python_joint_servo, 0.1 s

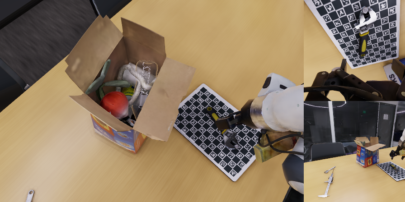R joints 0 -7 -24 -152 -32 170 34, 491 -176 129, 38 -21 -90, 47 88 0, 88. Camera 447 253 815, 33 -40 -86, -78 -63 0
arm.servo_j([0.008, -0.126, -0.414, -2.646, -0.557, 2.972, 0.589])
arm.gripper.move(0.088)

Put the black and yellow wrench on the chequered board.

finish()
